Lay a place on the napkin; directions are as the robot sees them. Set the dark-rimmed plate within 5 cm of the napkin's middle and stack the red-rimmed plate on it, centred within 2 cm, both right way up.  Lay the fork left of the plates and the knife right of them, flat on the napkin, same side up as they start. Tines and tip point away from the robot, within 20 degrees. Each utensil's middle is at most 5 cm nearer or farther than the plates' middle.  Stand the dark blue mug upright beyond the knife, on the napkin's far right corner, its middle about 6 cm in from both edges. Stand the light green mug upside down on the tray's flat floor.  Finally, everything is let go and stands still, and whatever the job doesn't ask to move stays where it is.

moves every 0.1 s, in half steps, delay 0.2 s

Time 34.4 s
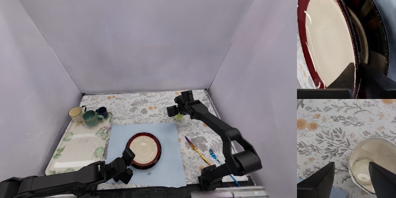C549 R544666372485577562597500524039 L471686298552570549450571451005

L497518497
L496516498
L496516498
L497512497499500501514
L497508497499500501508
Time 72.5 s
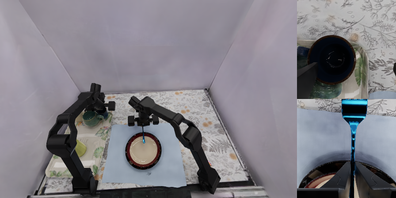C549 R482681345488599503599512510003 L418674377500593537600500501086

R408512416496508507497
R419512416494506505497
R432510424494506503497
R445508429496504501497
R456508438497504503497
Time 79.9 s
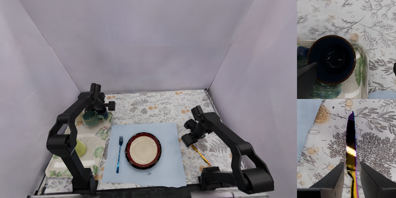C549 R564684324499600501589500546017 L418674377500593537600500501086

R528522460499492499500
R518516470
R511510482499496499500
R504504493
hold
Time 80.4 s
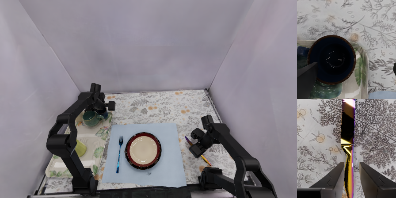C549 R573689312500600500585500553017 L418674377500593537600500501086

hold
hold
hold
R502506496500500500511
R503514494500500500511
R505522490500498500506
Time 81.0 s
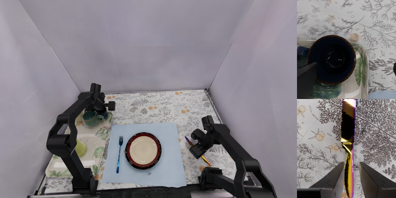C549 R573690311500600499585500553019 L418674377500593537600500501086

R506524492
R503528494
R501526499
R501516499
R501514499
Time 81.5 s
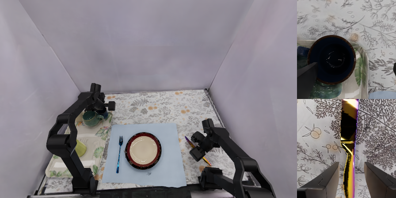C549 R574695309501600499584500554028 L418674377500593537600500501086

R499518499
R499514499
R500508500
R500508500
R500510500
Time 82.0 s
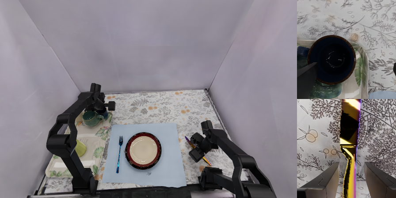C549 R574699309501600500584500555028 L418674377500593537600500501086

R499510499
R500504500499500501472
R501502499499500501472
R500500500500500500484
R499502499500500500489
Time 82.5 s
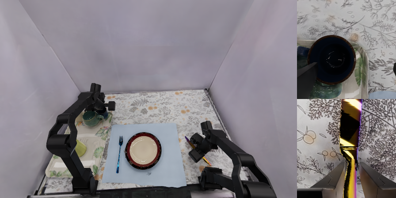C549 R574700309500600499584500554016 L418674377500593537600500501086

R499502499500500500489
R499500499500500500489
R499492499
R500482500
R500474500
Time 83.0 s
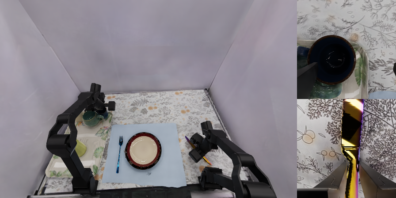C549 R574700309501600500584500555011 L418674377500593537600500501086

R500470500
R500482500
R501484501
R500482500
R501484501
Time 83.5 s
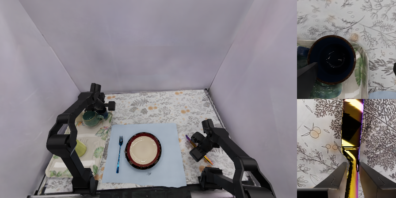C549 R574695309501600499584500555011 L418674377500593537600500501086

R500494500
hold
hold
hold
hold
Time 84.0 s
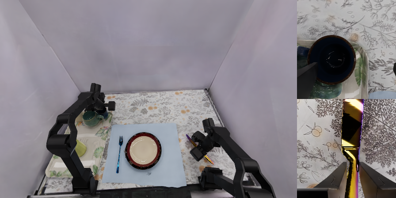C549 R574693309501600499584500555011 L418674377500593537600500501086

R499498501
R493498504500502500490
R487498507500506500490
R478498509500510500490
R473498512501510501490
R466498513501512501490
R460496513500516500490
R454496513499518501490
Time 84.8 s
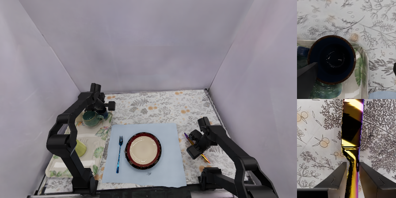C549 R570692311501600499587500550011 L418674377500593538600500501086

R450496511499518501490
R445496508501518501490
R439496505501518501490
R436498499499520501490
R435498498500520500490
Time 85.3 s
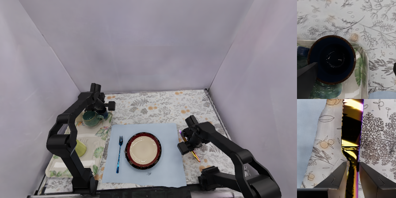C549 R558692314500600499593500536011 L418674377500593538600500501086

R434498493501520501490
R435498486499520501490
R438498484499520501490
R440500479500520500490
R444500478500518500490
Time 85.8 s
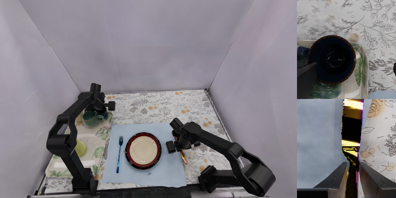C549 R542691312500600499598500520011 L418674377500593538600500501086

R448500477500516500490
R457500477499514501490
R464500479499512501490
R470500482500510500490
R476500486500506500490
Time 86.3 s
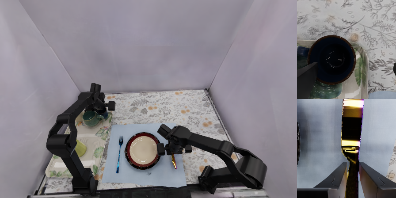C549 R530691307500600499600500506011 L418674377500593538600500501086

R486500491
R494498497
hold
hold
hold
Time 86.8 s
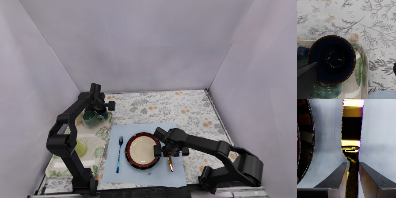C549 R526691304501600499600499502011 L418674377500593538600500501086

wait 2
R500508500
R499518501
R500526500
R500528500
R501528499
R501526499
R501520499
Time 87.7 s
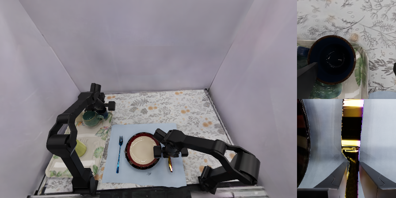C549 R526696304501600499600500502011 L418674377500593538600500501086

R500514500
R501508499500502500514
R500502500500502500513
R501500499500500500512
hold
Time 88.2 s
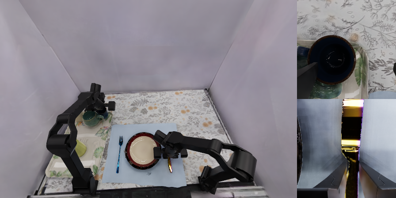C549 R526700304500600499600500502012 L418674377500593537600500501086

hold
hold
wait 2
R500490500
R500482500
R499472501
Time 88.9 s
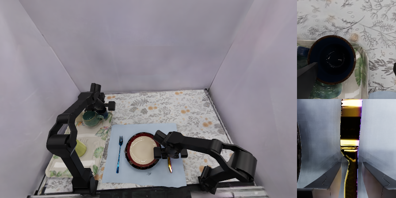C549 R526700304500600499600500502023 L418674377500593538600500501086

R499470501
R499480501
R499480501500500500526
R500476500500500500526
R499480501501500501515
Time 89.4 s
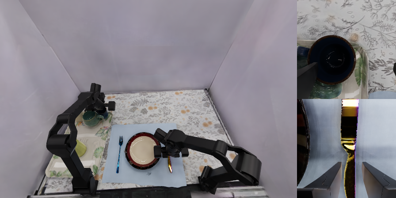C549 R526694304500600499600500501029 L418674377500593538600500501086

R499482501
R499480501
R499484501
R500494500
hold
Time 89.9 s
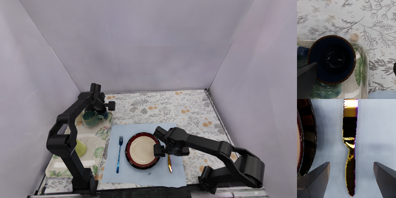C549 R526689304500600499600500501050 L418674377500593538600500501086

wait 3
R500496508501502501500
R500482527505502506500
R508464555512502513500
R517444580519502518500
R533428597526504517500
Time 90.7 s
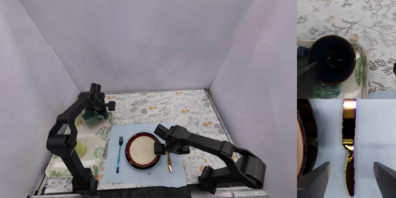C549 R526686308498600501600502500050 L418674377500593538600500501086

R556414607533506515500
R578402608541508511500
R598392600545508504500
R616384586547508497500
R626384565546510490500
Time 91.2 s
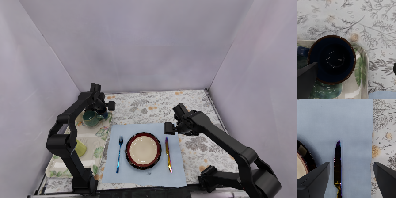C549 R537669330486596525599515498050 L418674377500593538600500501086

R626388541543512485500
R617398520536512480500
R600414505529510478500
R575434498522508482500
R545460496512506489500
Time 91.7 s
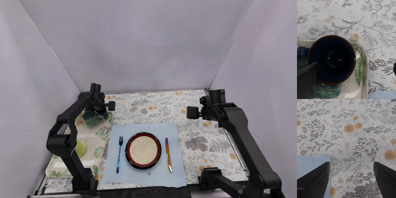C549 R569639345499579561600506494050 L418674377500593538600500501086

R517484498504502496500
hold
hold
hold
hold
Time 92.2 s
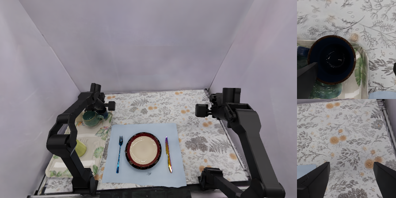C549 R577632345506574567600500491050 L418674377500593538600500501086

L500508503500500500460
L501518507500500500460
L503526509500500500462
L501528510500500500484
L503518506500500500506
L503518506
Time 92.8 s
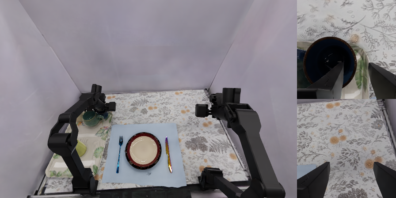C549 R577632345506574567600500491050 L418677378500593537600500501032

L501524507
L498518507
L500516506
L501520507
L500516506
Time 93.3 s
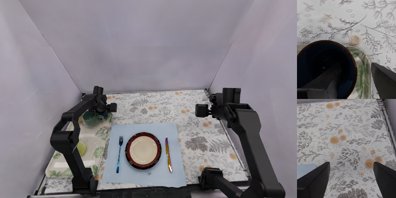C549 R577632345506574567600500491050 L418682379500593537600499500035

L500510503
L501508504
L500504503500500500465
L500502500500500500465
L500500500500500500481
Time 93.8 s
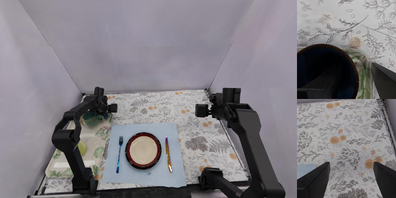C549 R577632345506574567600500491050 L418685381500593538600500500027

L500500500500500500492
L501498501500500500492
L501498501500500500492
L501492501
L501480501
